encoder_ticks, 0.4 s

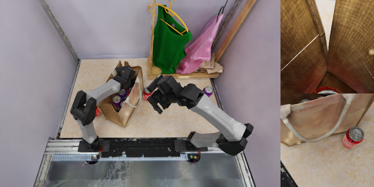R joints 51 70 85 -68 0 0, 169 -101 260, 38 46 -80, 77 -64 1, 74. L joints -34 106 79 -26 -29 -33, 405 108 97, 70 12 -70, 16 -99 0, 63. Camera -159 -17 942, 50 3 -86, 0 -100 -3
2624,2850,3013,1277,2052,2048,74,1661,3253,2941,1749,1716,1667,63

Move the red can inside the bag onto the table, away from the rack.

2624,2850,3013,1277,2052,2048,74,1663,3275,3057,1646,1721,1670,46
